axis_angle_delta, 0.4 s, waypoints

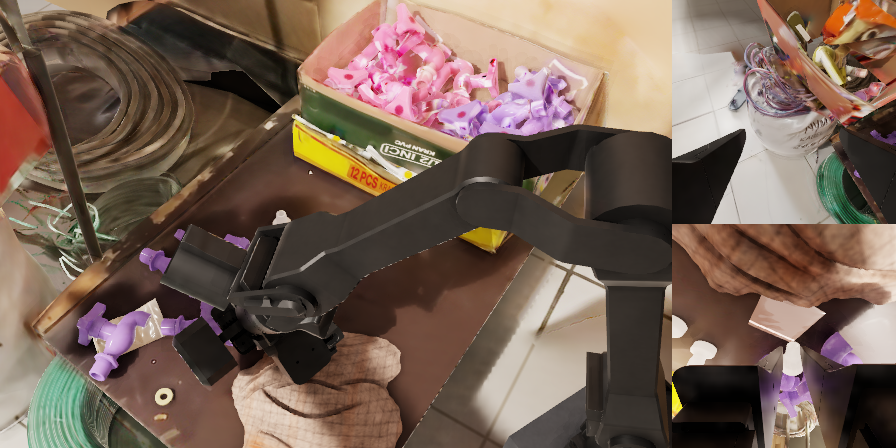R 333 -72 19, 53 0 -85, -17 98 -11, 17. L 352 308 297, 78 -1 -63, 0 -100 2, 86. Camera -49 43 655, 54 -32 -78, -51 -86 0

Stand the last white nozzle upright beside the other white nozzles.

right position: 0.1 0.0 -0.1; rotation: 0.62 -0.67 -0.40 0.1; gripper: 1.2
left position: 0.0 0.0 0.0; rotation: 0.91 -0.34 -0.24 0.1
